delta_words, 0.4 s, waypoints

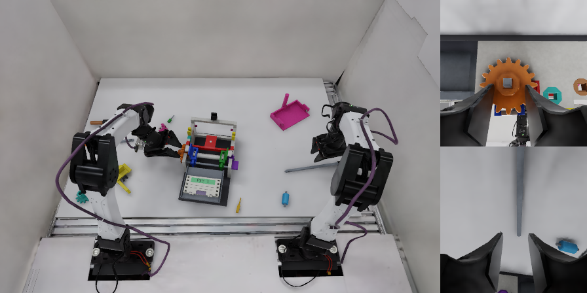R 356 853 487, 8 100 4, 15 3 -99, 30. L -162 860 510, 48 88 -7, 13 1 99, 40. Camera 946, 0 85 53, 100 0 0

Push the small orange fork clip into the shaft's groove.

R up 1 away 1 tipaway 0 close 1 L left 23 up 38 away 8 tipaway 4 cw 2 tipleft 3 open 1
